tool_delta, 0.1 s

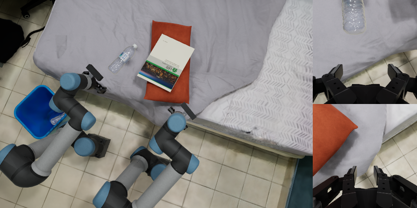R 116 1203 114, 11 98 17, 63 7 -78, 34. L -314 1213 305, 21 95 22, 69 2 -73, 85. Camera 1804, 0 99 15, 100 0 0

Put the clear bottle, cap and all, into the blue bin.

R499475464510524479501 L539488489503515487500
